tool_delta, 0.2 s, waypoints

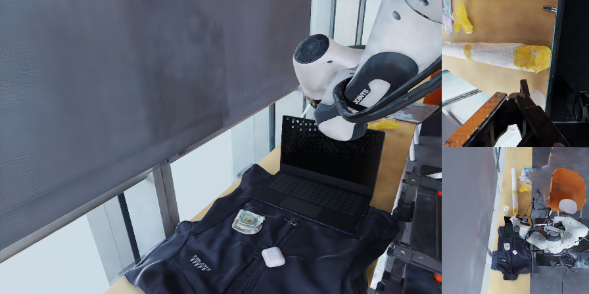R 308 301 785, 42 68 60, -41 73 -55, 41. Camera 514, -3 41 91, 100 7 0

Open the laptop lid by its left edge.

R506499503496500498499
